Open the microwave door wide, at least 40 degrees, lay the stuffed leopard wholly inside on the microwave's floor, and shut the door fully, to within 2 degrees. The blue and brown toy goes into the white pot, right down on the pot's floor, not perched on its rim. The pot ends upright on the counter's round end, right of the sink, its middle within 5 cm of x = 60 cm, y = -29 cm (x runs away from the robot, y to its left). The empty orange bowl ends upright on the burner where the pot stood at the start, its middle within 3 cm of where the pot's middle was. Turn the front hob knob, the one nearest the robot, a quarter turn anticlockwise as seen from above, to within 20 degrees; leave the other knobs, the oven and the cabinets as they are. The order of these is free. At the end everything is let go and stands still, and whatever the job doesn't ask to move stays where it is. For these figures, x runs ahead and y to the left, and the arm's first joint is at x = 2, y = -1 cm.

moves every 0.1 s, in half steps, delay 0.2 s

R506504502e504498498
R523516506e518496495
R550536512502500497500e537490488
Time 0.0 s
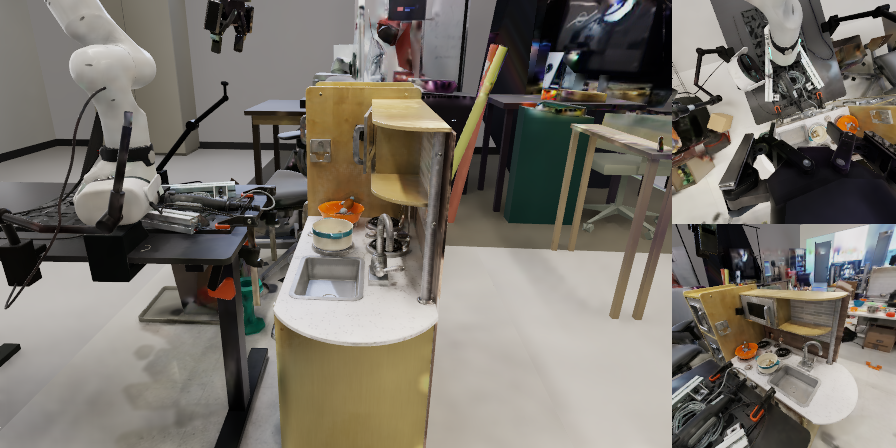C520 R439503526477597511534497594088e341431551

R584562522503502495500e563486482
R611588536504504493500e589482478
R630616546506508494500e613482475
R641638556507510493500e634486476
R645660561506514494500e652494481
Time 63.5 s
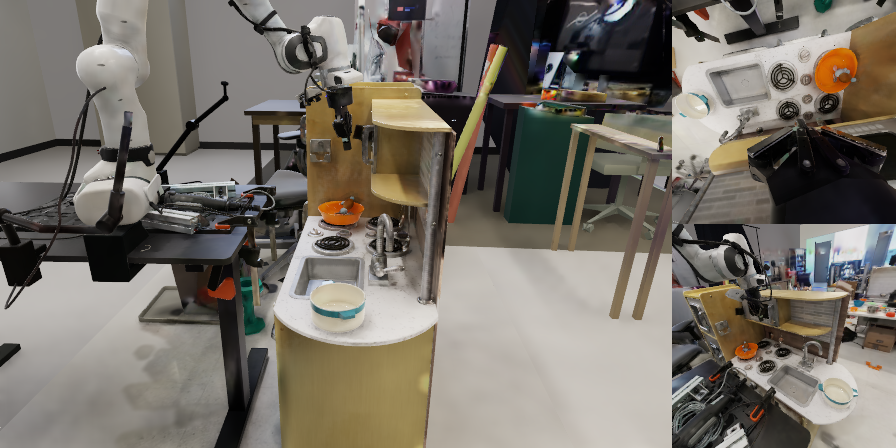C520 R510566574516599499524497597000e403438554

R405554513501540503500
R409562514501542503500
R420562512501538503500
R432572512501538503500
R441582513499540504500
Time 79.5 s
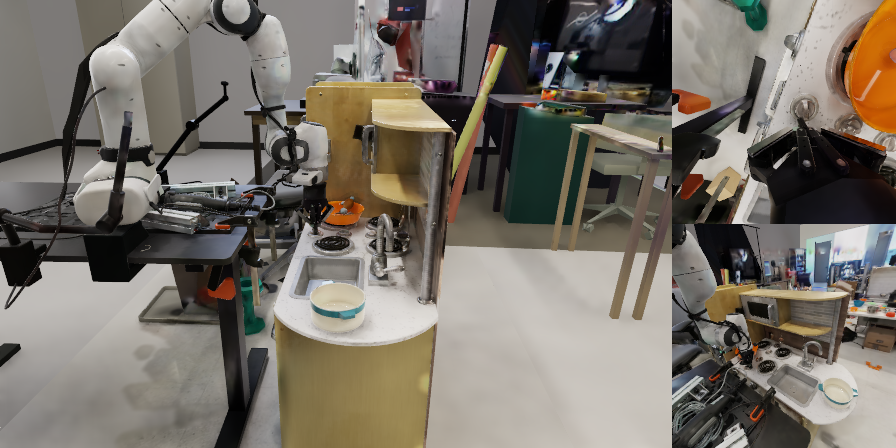C520 R486638590500600499594500533000e433475576

R509498518
R507498519
R502498518
R500498514
R498500511
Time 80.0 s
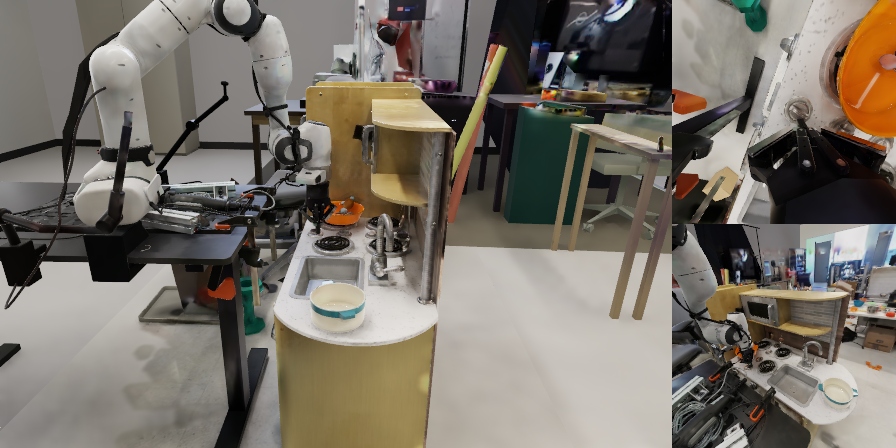C520 R488638592500600499594500534000e433476576

R497500508
R497500508
R497500508
R498500506
R497500505
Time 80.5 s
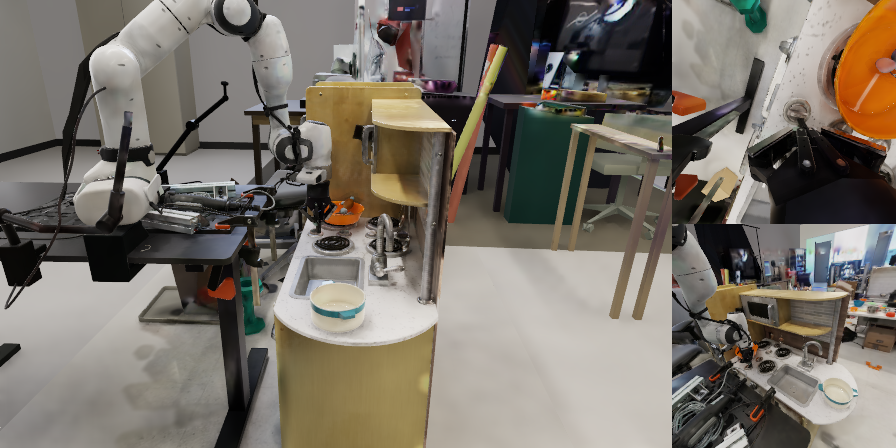C520 R488637593500600500594500535000e433476576

hold
hold
hold
hold
hold
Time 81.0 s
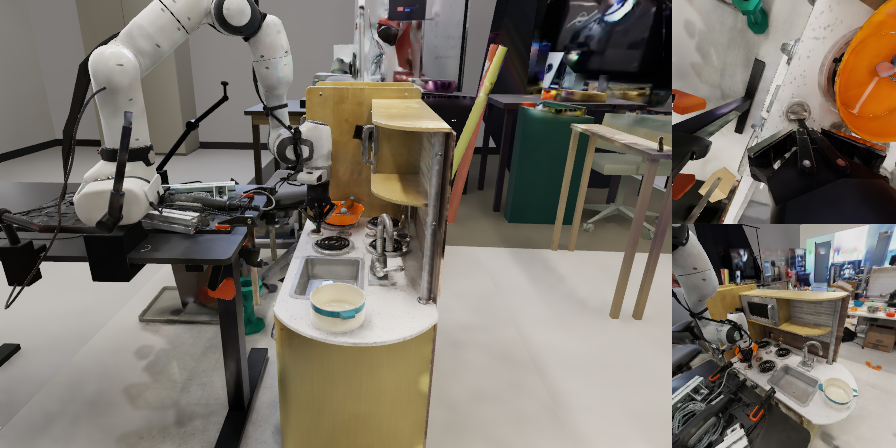C520 R488637593499600500593500536000e433476575

hold
R499480494498502499520
R498462489498500499520
R496432485503490495518
R492406483506480492508
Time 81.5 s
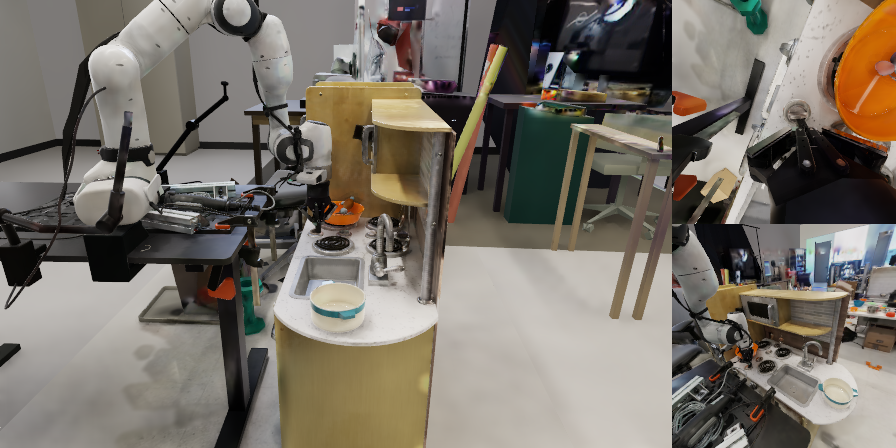C520 R488637593499600500594500535007e433475574

R489392481511468488500
R487390479514460486500
R489406483517454482500
R493422486518452481500
R502446494518450481500
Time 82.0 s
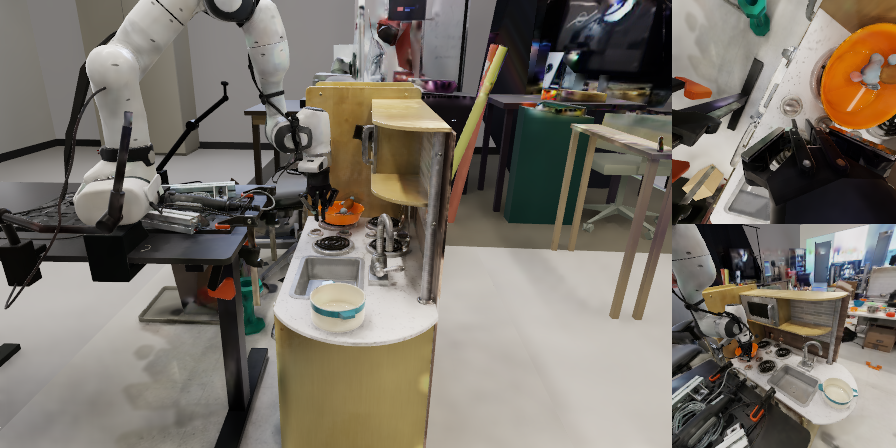C520 R490625593504600506588494547020e431467568

R509464501516450479500
R517476507516450479500
R521484512516450479500
R524490514517450478500
R524496514519452479500
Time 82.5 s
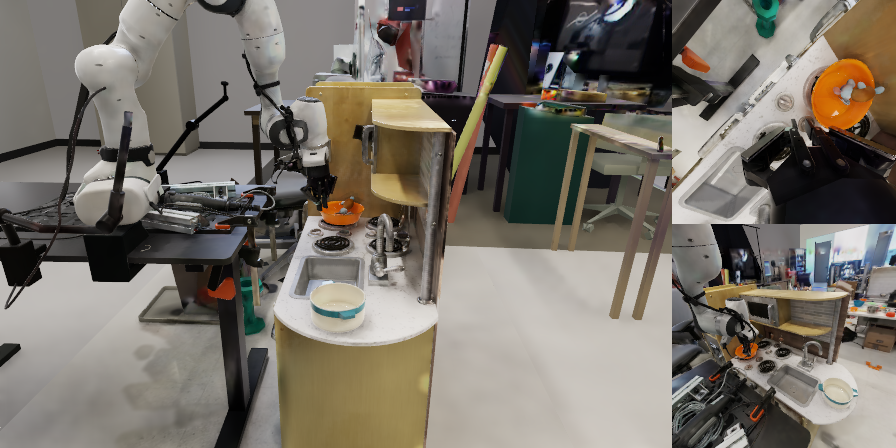C520 R492617594510598518570480569020e430462553

R522502510514464483500
R525504509513470484500
R526504512510472485500
R526502515513472484500
R523504513512476486500
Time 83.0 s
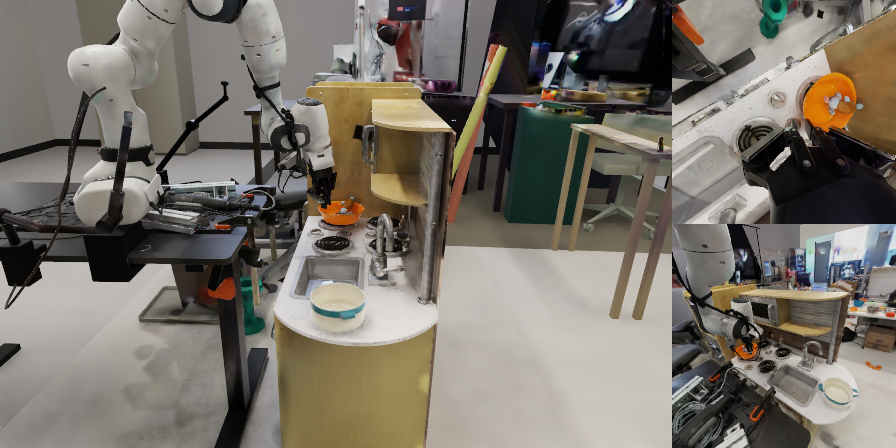C520 R495616596512595529550469581020e432466541

R522504510511476488500
R523506508509474487500
R519506508508478488500
R512506503506486492500
R506506502503490495500
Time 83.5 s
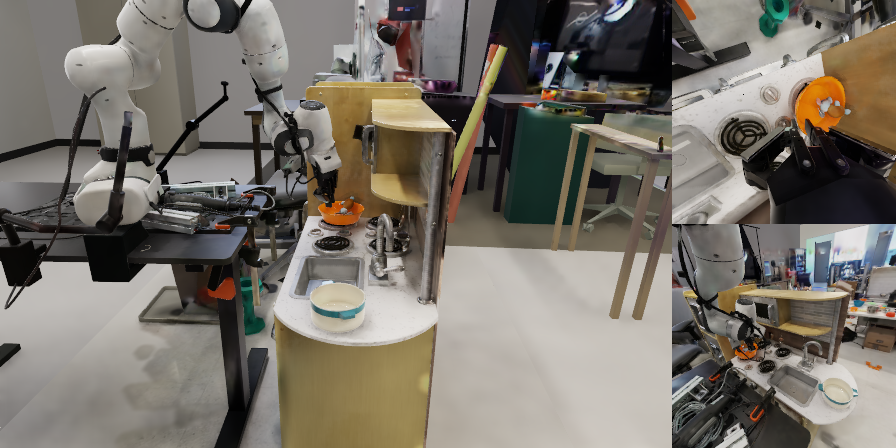C520 R498615598513592536536461585020e433470533

R503506502501492496500
R502504501501494496500
R503504499499494497500
R501504498
R501504498
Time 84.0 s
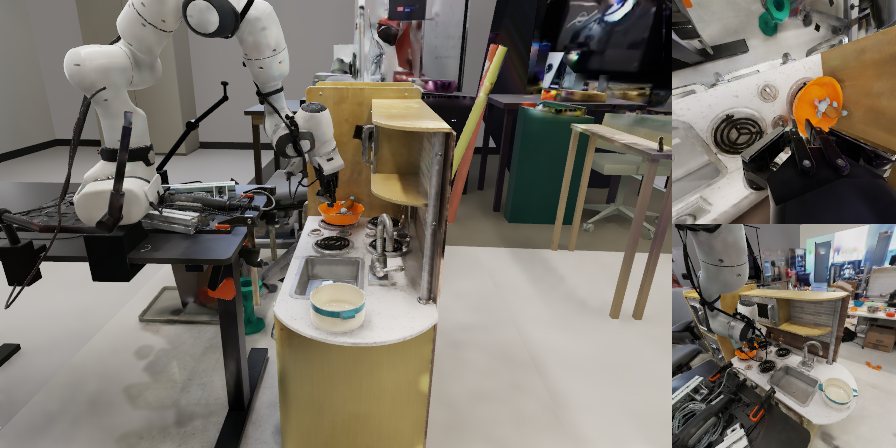C520 R499615599513591539532459586020e434472531

hold
hold
hold
hold
hold
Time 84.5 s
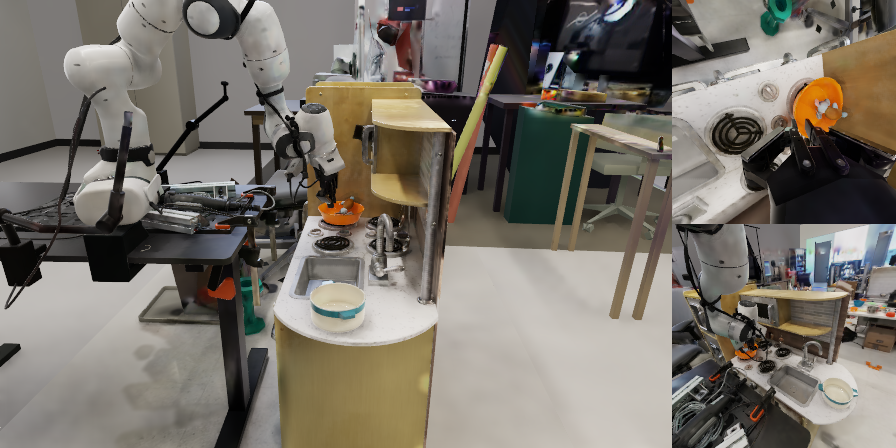C520 R499616599513591539530459586020e434473531

R504514505500502500518
R505528511500502500518
R508544520500502500516
R509550526501502498507
R513550528
R512544525
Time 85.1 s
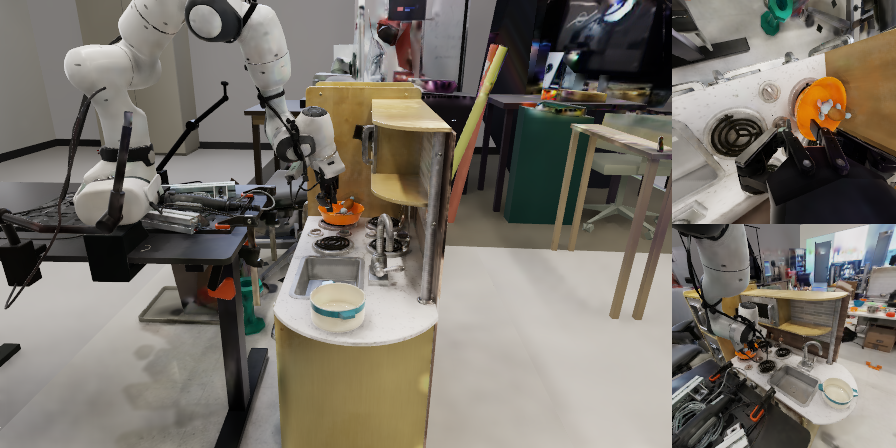C520 R500619599513591539530459586038e435475532

R513536521
R512528515
R510522514
R510520514
R508520513
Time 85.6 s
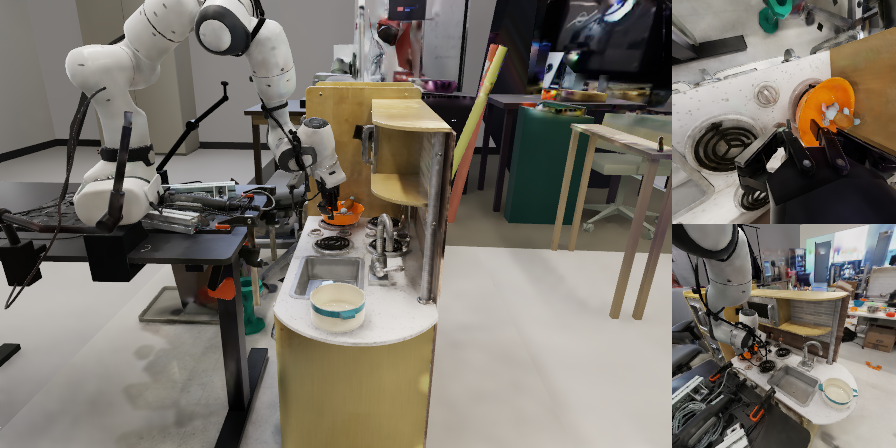C520 R500626603513591539530459586039e439482535

R508520513
R507516512
R506510509
R506504506
R504502505
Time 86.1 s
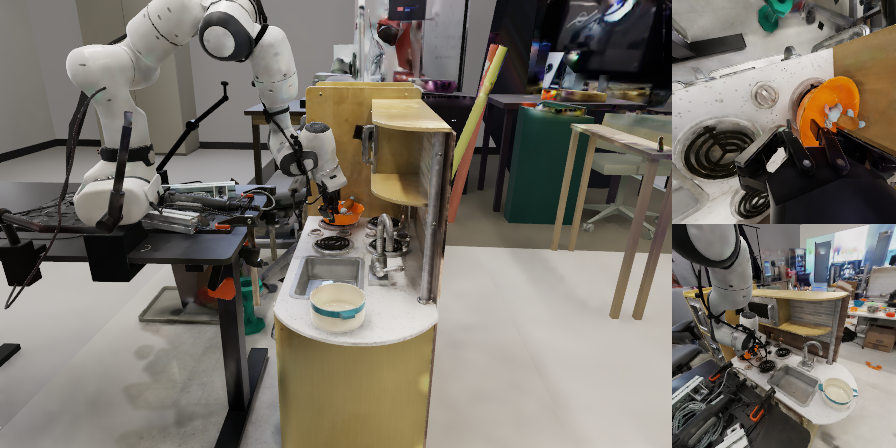C520 R501629604513591539530458586039e440484536

R502500504
R502500504
hold
hold
hold
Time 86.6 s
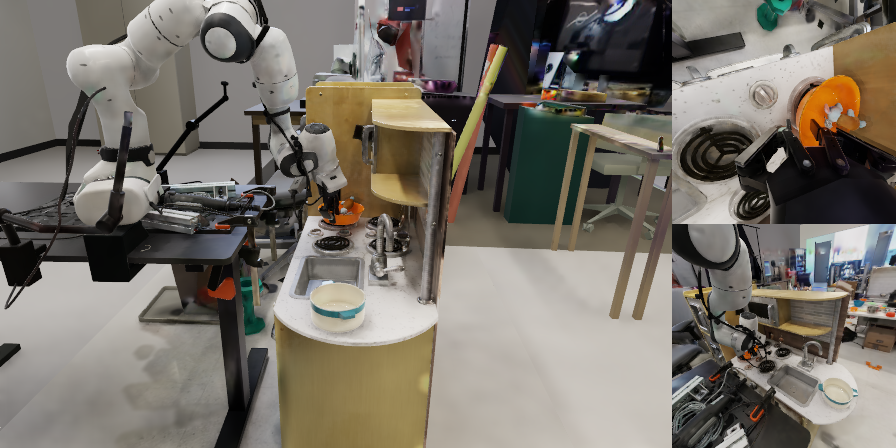C520 R502630605514591539530458586039e440485537

hold
hold
hold
hold
hold
R498498499500500500462
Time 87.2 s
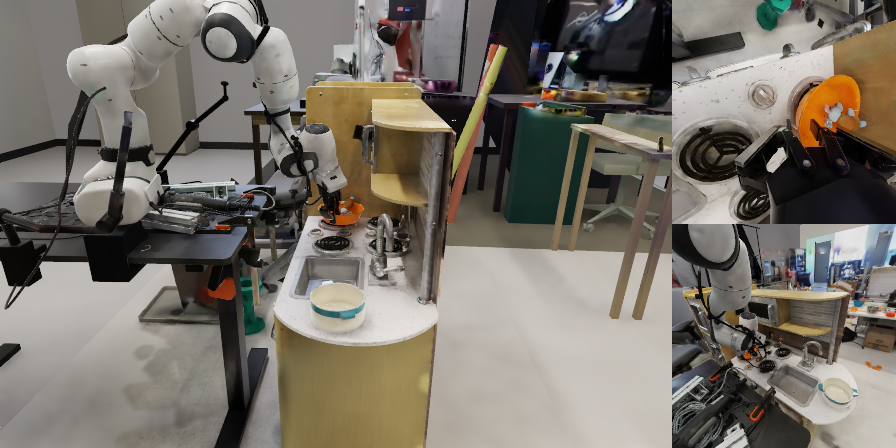C520 R502630605514591539530459586039e440485537

R498498499500500500462
R498498499500500500464
R498498499500498500474
R498498499500498500483
R497498501500498500493
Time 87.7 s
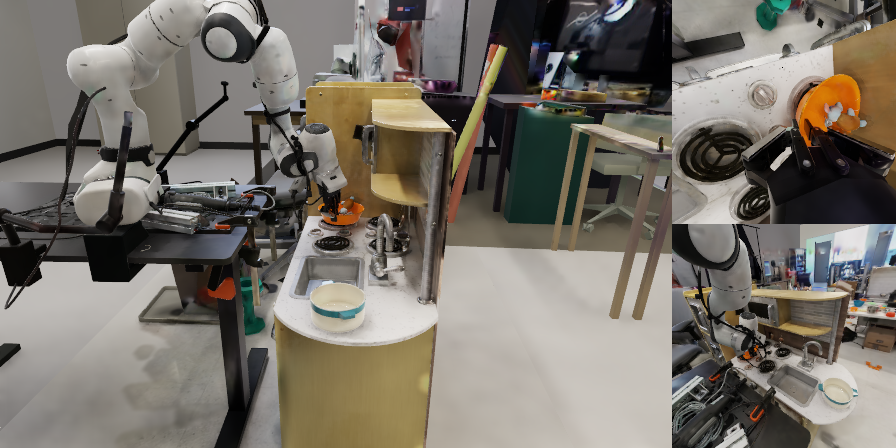C520 R502630605514591539531459586012e440485537

R495498504
R496498502
R496498502
R496498502
R496498502
R496498502
R496498502
R495480497
R495462489499496502497
R493454459499494502497
R492450432500490500497
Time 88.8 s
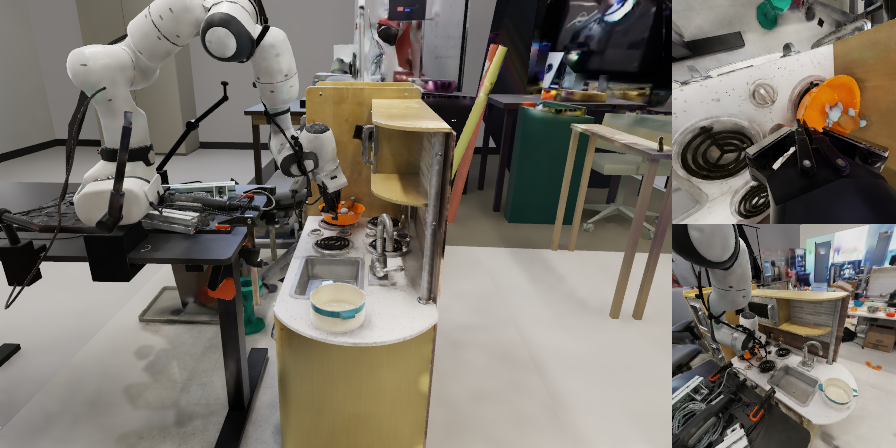C520 R502629604514591539531459586004e440484536

R491460420500492500497
R488474403500492500497
R487488397500492500497
R486494402500490500497
R488496403500490500497
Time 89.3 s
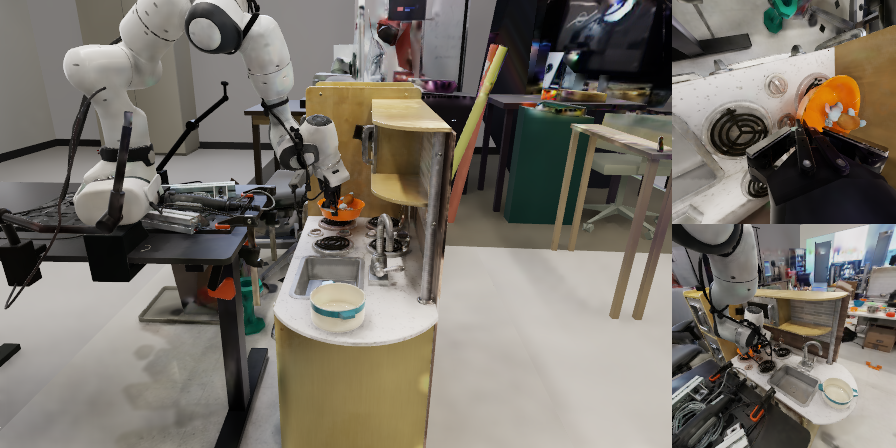C520 R502623594512591540527458587004e436480526

R490496404500490500497
R493496409501492498497
R495498407501492498497
R495498407501490498497
R495500410501490498497
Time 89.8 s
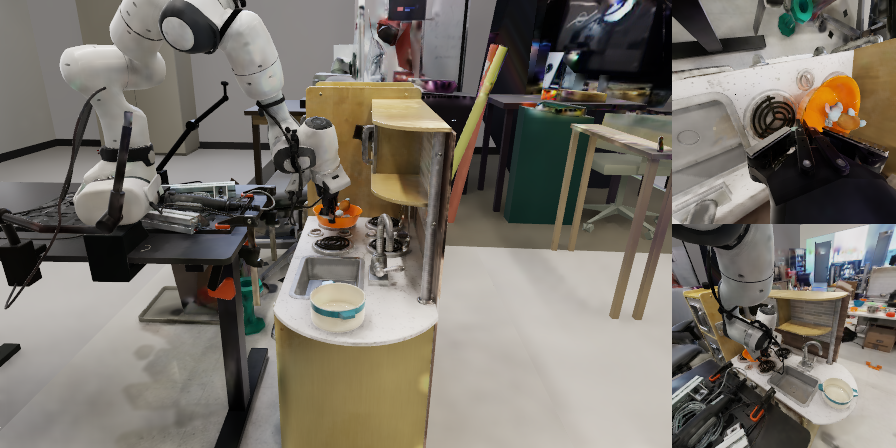C520 R500622575509591540522459589004e429479513

R496504413501492498497
R499510422501494498497
R501514433504494498497
R505514446504494498497
R510514463504496498497e491520477
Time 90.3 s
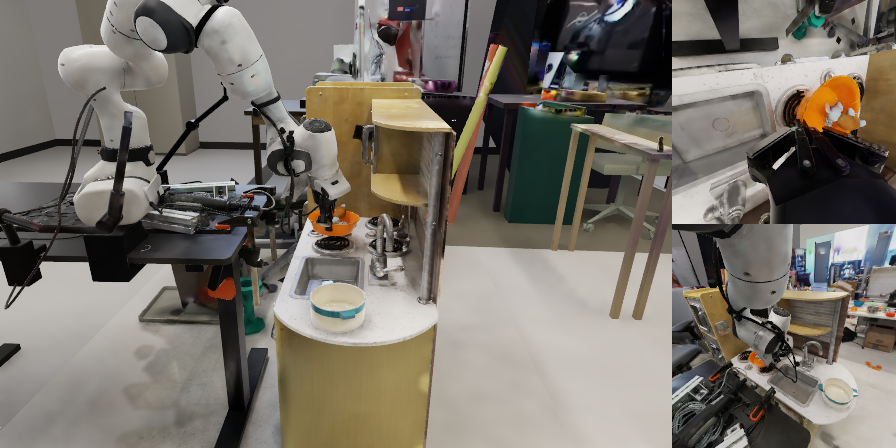C520 R498622558507592539518460590004e423479503

R513520473e500524486
R516526484
R514530486
R514532483
R515532481
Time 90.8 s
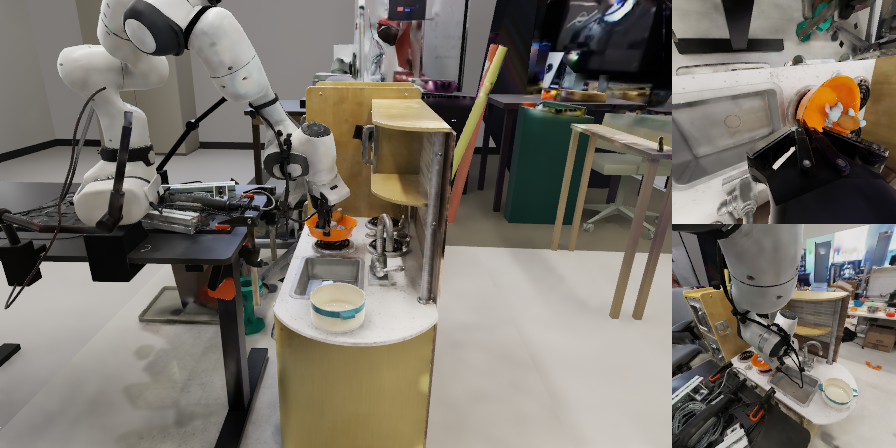C520 R497623552506592540515460590004e420480499

R515532481
R515532481
R514528483
R514524486
R515518488
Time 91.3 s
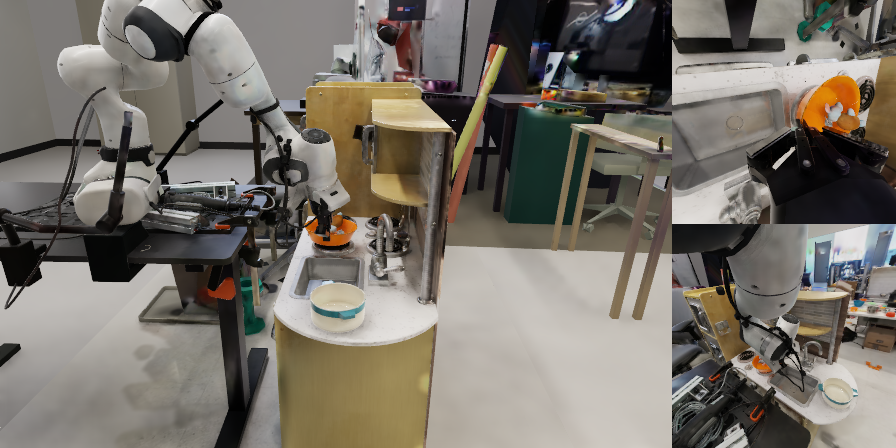C520 R496627551506591540515460590004e421483498

R514516490
R514514490
R514514490
R511514491
R508510496
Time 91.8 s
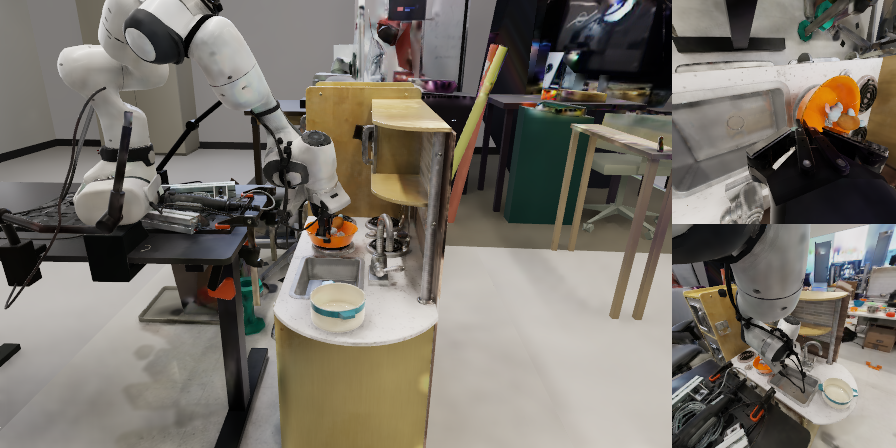C520 R497628550506591540515459590004e421484498

R506506499
R503502502
hold
hold
hold
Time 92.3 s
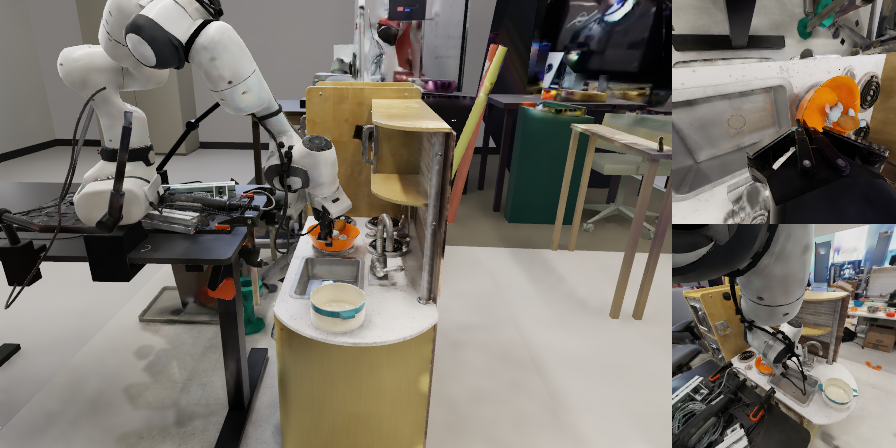C520 R498630549507591541516458590004e421486497

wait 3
R499498497
R499498497
hold
R499498497500500500540
R499498497500500500540
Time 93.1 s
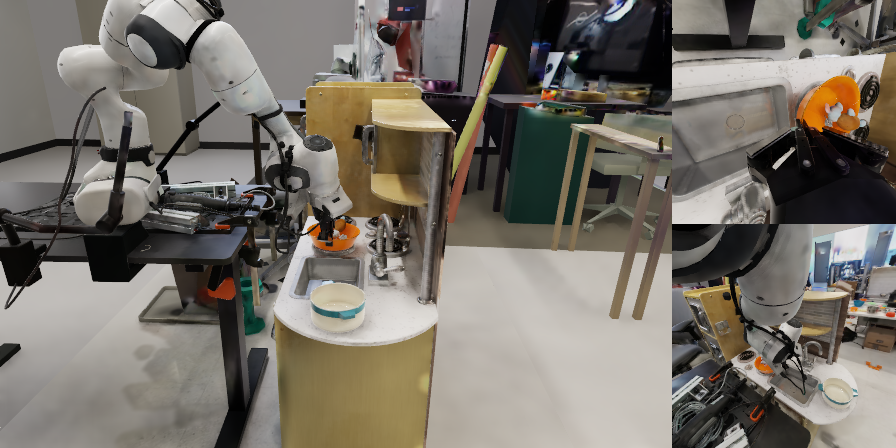C520 R498630549507591541515458590004e421486497

R498498499500500500538
R498498499500500500529
R498498499500500500520
R498498499500500500511
hold
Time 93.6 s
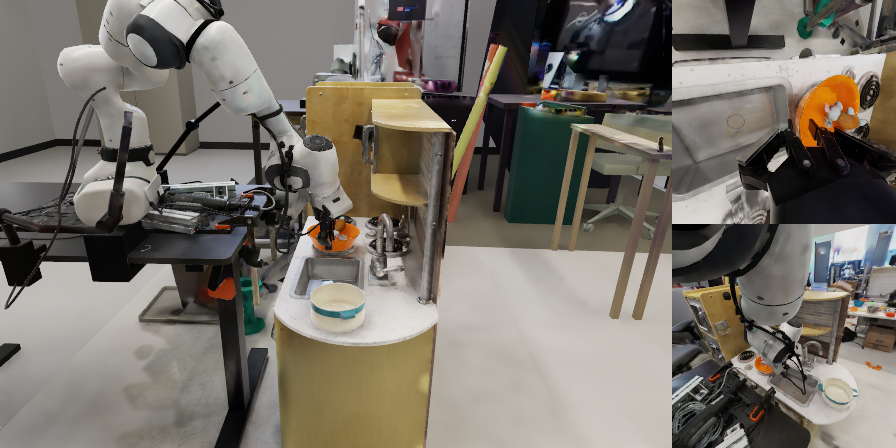C520 R499629549507591541516458590038e421486497

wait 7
R496480492
R494460484
R491428477502508501500
R489400473504514505500
R485412490508528510500
